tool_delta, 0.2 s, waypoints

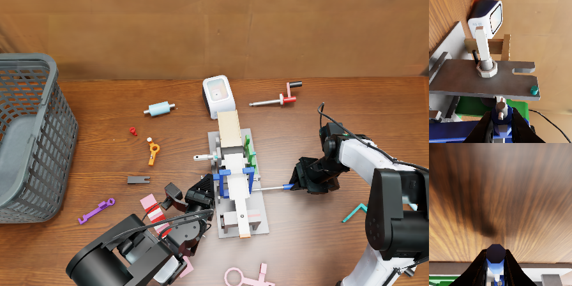R 225 835 312, -43 90 -3, 8 0 -100, 14. L -22 740 292, 31 13 94, -1 -99 14, 16. Camera 866, -1 88 48, 100 1 0

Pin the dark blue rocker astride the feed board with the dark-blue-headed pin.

R502502499499497499486 L502498500500500499484
